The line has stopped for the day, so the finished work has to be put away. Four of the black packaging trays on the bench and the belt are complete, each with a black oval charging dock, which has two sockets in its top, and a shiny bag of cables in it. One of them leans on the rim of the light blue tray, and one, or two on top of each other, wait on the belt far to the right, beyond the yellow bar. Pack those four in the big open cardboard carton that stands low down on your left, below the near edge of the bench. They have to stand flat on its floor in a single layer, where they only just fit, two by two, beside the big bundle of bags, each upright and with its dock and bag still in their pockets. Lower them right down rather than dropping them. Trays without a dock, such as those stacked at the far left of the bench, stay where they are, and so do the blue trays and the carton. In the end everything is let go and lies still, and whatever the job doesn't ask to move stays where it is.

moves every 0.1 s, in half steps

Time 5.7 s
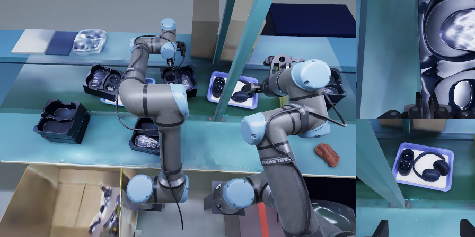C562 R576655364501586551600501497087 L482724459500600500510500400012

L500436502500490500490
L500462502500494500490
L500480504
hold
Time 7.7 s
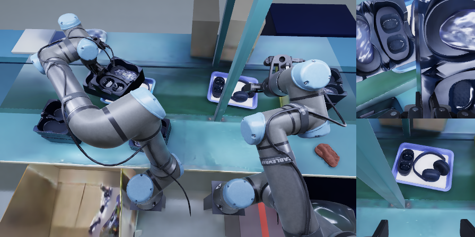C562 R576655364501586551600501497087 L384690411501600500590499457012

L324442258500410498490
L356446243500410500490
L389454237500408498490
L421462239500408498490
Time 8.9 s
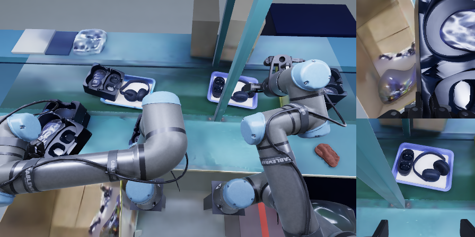C562 R576655364501586551600501497087 L364675294501600503541497591012

L553510409502446498490
L550510431500454500490
L541510448500464500490
L530508464500472500490
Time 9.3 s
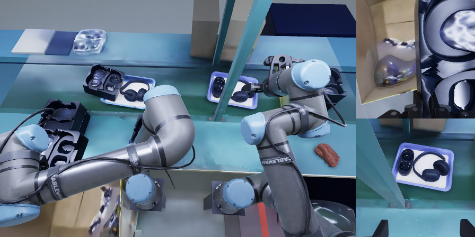C562 R576655364501586551600501497087 L373676282500600503515497599012

L517508477500484498490
L509504490500492498490
L502504498
hold
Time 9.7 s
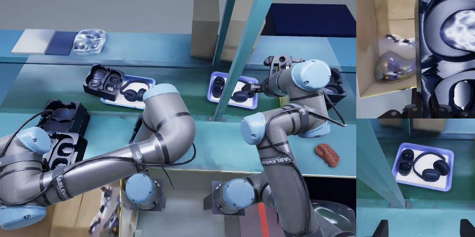C562 R576655364501586551600501497087 L374677280500600503509497600012

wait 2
L494506498
L476514491
L449528481
L421546471
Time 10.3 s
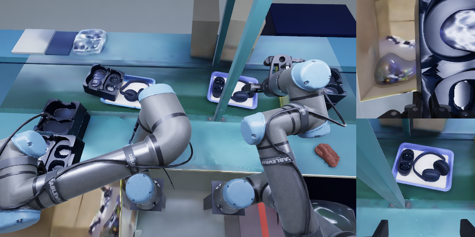C562 R576655364501586551600501497087 L369680278500600503509497600012

L400566466
L384586459
L370608459
L364632456
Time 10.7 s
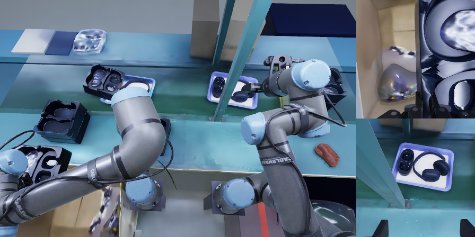C562 R576655364501586551600501497087 L347696270500600503509497600012

L362656460
L366678464
L373696471
L387714478
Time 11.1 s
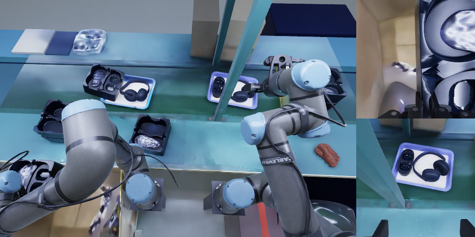C562 R576655364501586551600501497087 L323728264500600503509497600012

L407726487
L428736496
L450738505
L471738512
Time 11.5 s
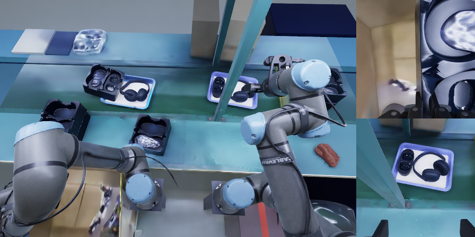C562 R576655364501586551600501497087 L310770263500600503509497600012

L491730520
L511718525
L524702529
L536682530
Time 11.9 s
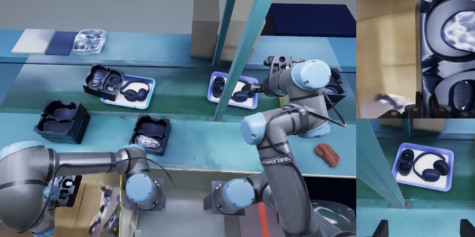C562 R576655364501586551600501497087 L312809267500600503509497600012

L542658530
L545632527
L543604524
L535576518
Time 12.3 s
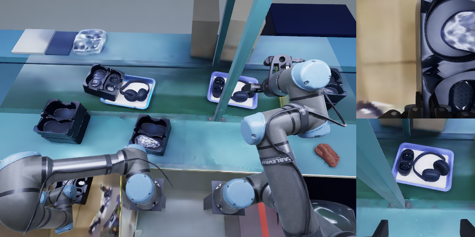C562 R576655364501586551600501497087 L319832272500600503509497600012

L523546513
L510522507
L504506502
hold
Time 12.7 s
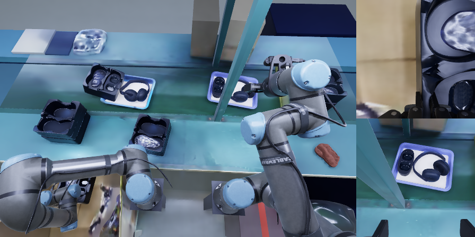C562 R576655364501586551600501497087 L321836273500600503509497600012

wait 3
L479522509502498502490
L436570532
L399614556
L409608557
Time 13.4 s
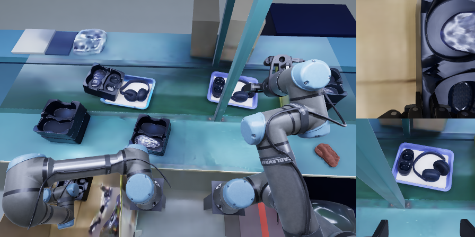C562 R576655364501586551600501497087 L309849279499600504508497600012

L454560533
L489516509
hold
hold
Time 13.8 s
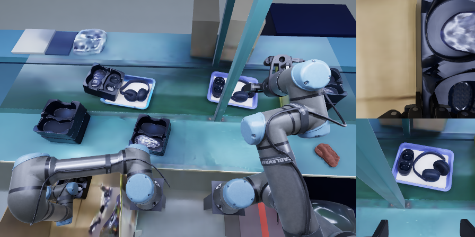C562 R576655364501586551600501497087 L306853282500600504508496600012

hold
hold
L498500500500498500531
L498500500500498500531
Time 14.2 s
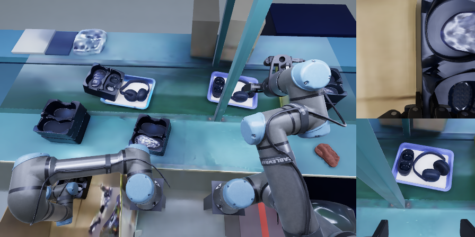C562 R576655364501586551600501497087 L306853282500600504508496600017

L500500500500498500531
L500500500500500500520
L500500500500500500508
hold
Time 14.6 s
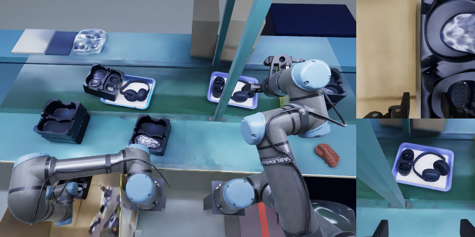C562 R576655364501586551600501497087 L306853282500600504508496600043

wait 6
L500480500
L500458500
L500426500
L500412500
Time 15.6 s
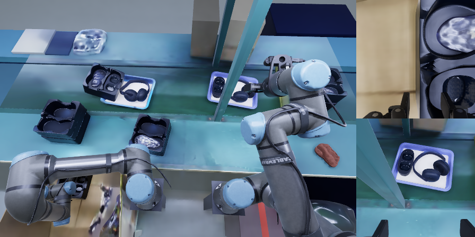C562 R576655364501586551600501497087 L306845282500600504507496600043

L500388502
L500378502
L500368502
L500368500
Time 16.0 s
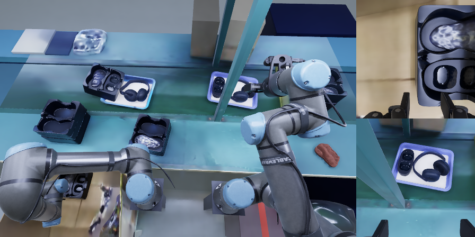C562 R576655364501586551600501497087 L306823282500600504507496600043

L504366504
L506368506
L513370513
L517370517500502502500
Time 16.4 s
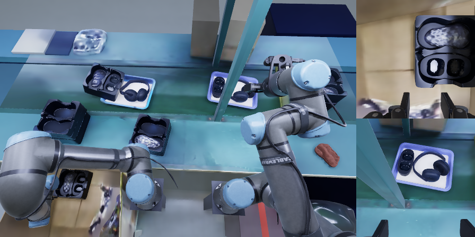C562 R576655364501586551600501497087 L307799283499600504507496600043

L527372526500504506500
L532376532500504508500
L542382540499504510500
L548384545499504510500
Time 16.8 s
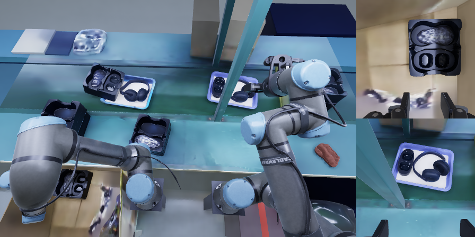C562 R576655364501586551600501497087 L313777289494600503510497599043

L557392553499504510500
L561396558499504510500
L566406564501504510500
L570410566501504510500
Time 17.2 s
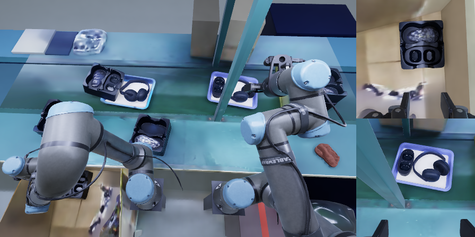C562 R576655364501586551600501497087 L324758299488599504512498599043

L574416568501504510500
L576416570499504510500
L576416570499506510500
L576416570499506510500
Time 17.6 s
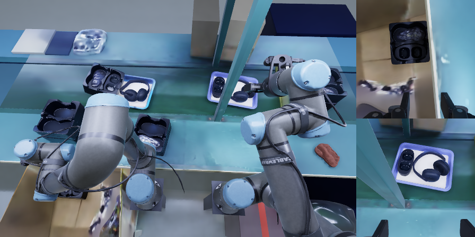C562 R576655364501586551600501497087 L337743312481598504516499599043

L576418570501504510500
L576418570501504510500
L574420568501504510500
L574422566499504510500
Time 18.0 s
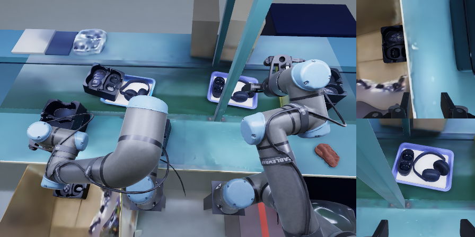C562 R576655364501586551600501497087 L350727324475597506518499598043

L567430560500504508500
L561436556500504508500
L548444545502504508500
L542452540502502506500
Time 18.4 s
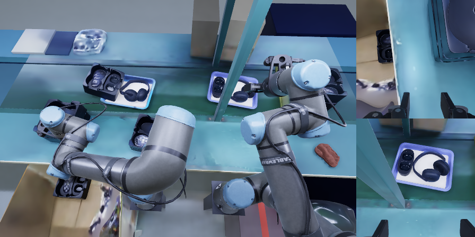C562 R576655364501586551600501497087 L361716334470595507520500598043

L523472521
L509488511
hold
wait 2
L497498512
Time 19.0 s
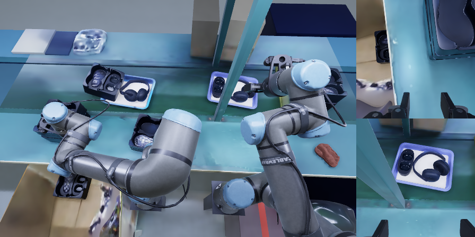C562 R576655364501586551600501497087 L363714336470595507521499598043

L492492544
L485488591
L484488643500500498500
L491494688
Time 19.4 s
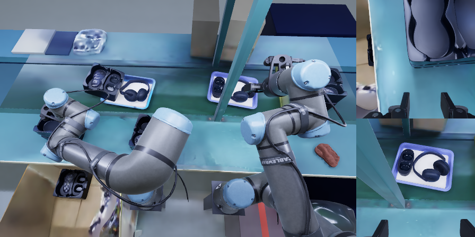C562 R576655364501586551600501497087 L361712354470595507521499598043

L511504725
L540518749
L570532756
L592544742
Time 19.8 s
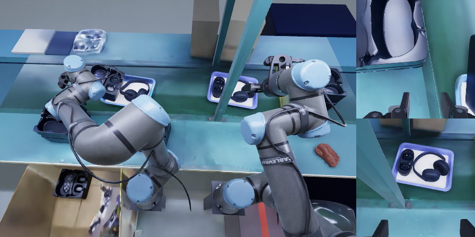C562 R576655364501586551600501497087 L368715398470595507521499598043

L604548710500502502500
L597544664
L568532602
L532516544
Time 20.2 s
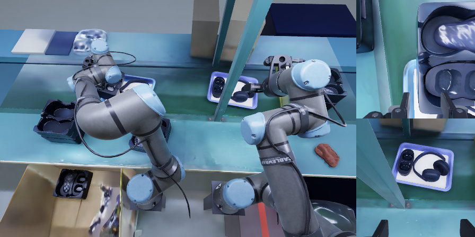C562 R576655364501586551600501497087 L384721426470595508521499598043

L508506508
hold
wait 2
L490528501
L470586502
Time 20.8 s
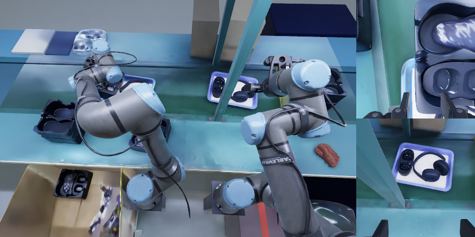C562 R576655364501586551600501497087 L383724426470595507521499598043

L454636499502502498500
L460630494
L480570493
L496522498
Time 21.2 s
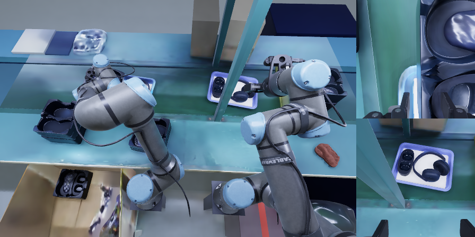C562 R576655364501586551600501497087 L377743426470595508522498597043

hold
hold
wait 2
L500500500502500498460
L500500498502500498460
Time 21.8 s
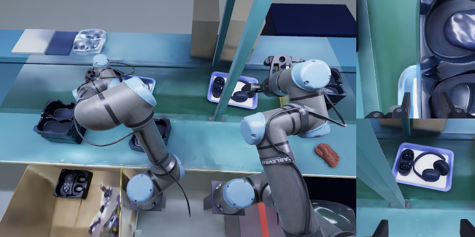C562 R576655364501586551600501497087 L377743426471595509522498597033

L500500498500500500460
L500498500500500502475
L500498500500500500488
L500498502502500500488
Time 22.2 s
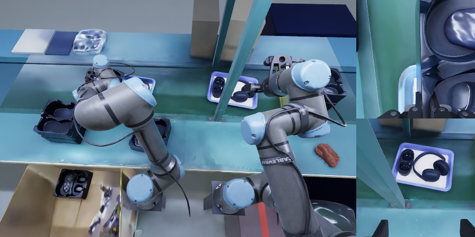C562 R576655364501586551600501497087 L377743426471595509522498597012

L500498500500500500488
hold
hold
hold
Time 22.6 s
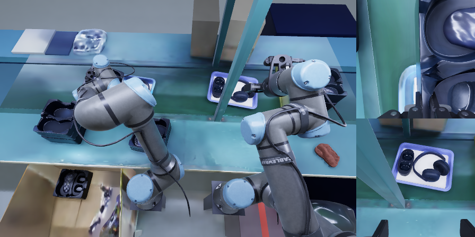C562 R576655364501586551600501497087 L377743426471595509522498597012

hold
L500480500
L500462500
L498434500
L498420500
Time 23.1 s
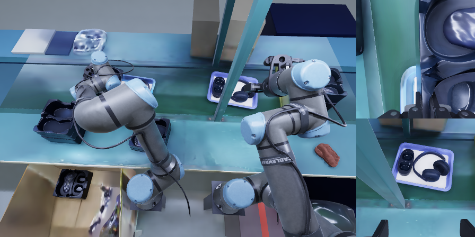C562 R576655364501586551600501497087 L377735426471595509522498597012

L496398492
L493388484
L490384469500492498490
L486388463500486496490
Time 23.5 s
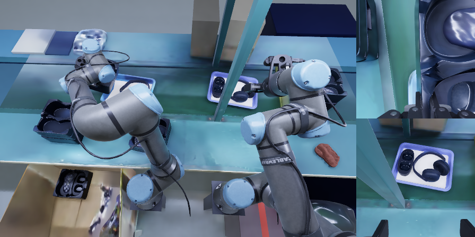C562 R576655364501586551600501497087 L376716422471595508520498598012

L483394449498476492490
L479398441499470490490
L476406427499464488490
L473412418499464488490
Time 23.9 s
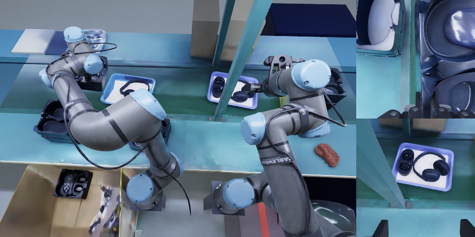C562 R576655364501586551600501497087 L372697411476597502501498600012

L469422408501464488490
L467428404501464488490
L468432400501464488490
L468432402501464488490
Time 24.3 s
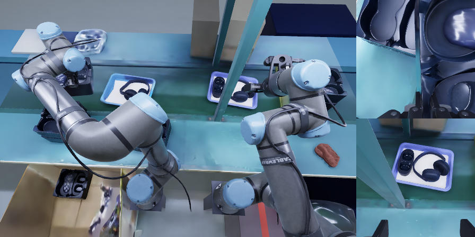C562 R576655364501586551600501497087 L366684393484599497478499598012

L468434400503464488490
L468434400503464490490
L468434400505464490490
L468434402505464490490
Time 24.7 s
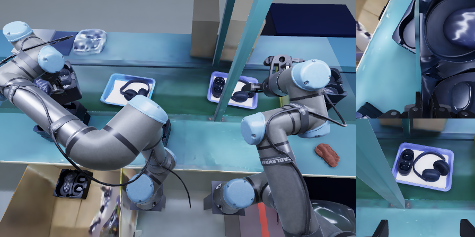C562 R576655364501586551600501497087 L361672375491600497457499590012

L467436404505464488490
L469436406505466490490
L473444416505468490490
L476448425506472492490
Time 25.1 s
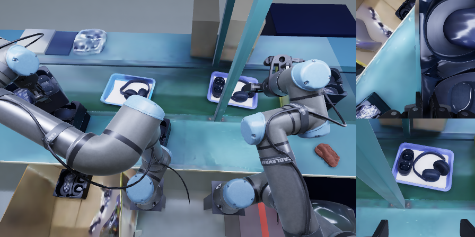C562 R576655364501586551600501497087 L355661359498600498439500579012

L479458439504476494490
L481464445504480496490
L490480469502488498490
L495490486
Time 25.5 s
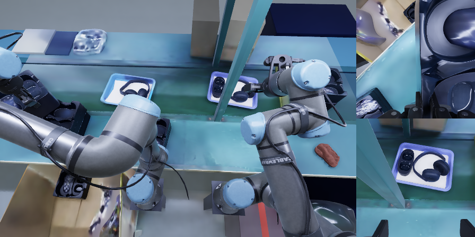C562 R576655364501586551600501497087 L352655350500600501430500572012

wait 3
L490510493
L463536474500492500490
L427574442500482500490
L397614404500470500490
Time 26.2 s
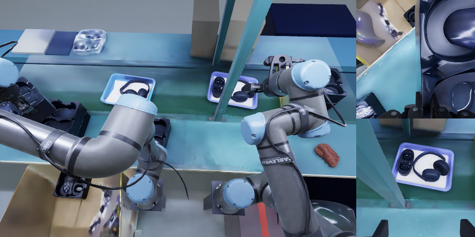C562 R576655364501586551600501497087 L344663344500600501425499567012

L383646367500464500490
L387672333500458500490
L403690306500454500490
L430698286502450500490
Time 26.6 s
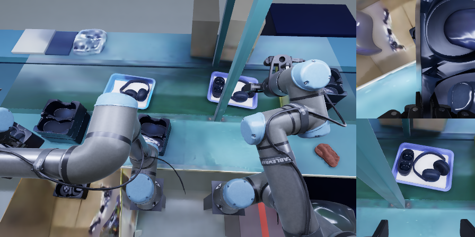C562 R576655364501586551600501497087 L325693313499600501411498545012

L462698280502450502490
L498690286500452502490
L527676305500456500490
L546652332500458500490
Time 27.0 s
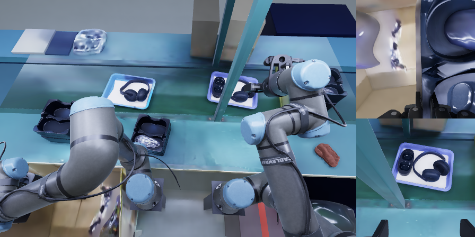C562 R576655364501586551600501497087 L324726276497600500401497516012

L554626365500464500490
L552594403500474500490
L537558442500484500490
L517526477500494500490
